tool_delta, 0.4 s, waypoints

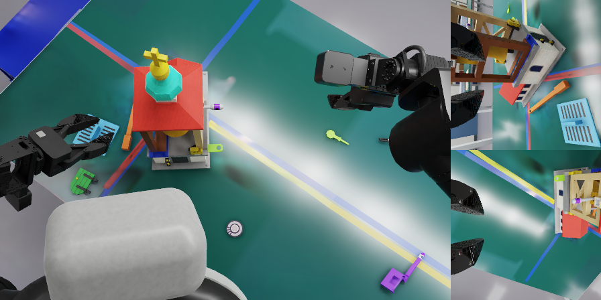R 212 782 369, -24 89 38, 13 -35 93, 35. L -265 892 320, 55 62 56, -73 3 68, 44. Camera 1114, 0 96 29, 100 0 0

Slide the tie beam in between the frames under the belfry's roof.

R500500500500500500501 L606500574459511468499
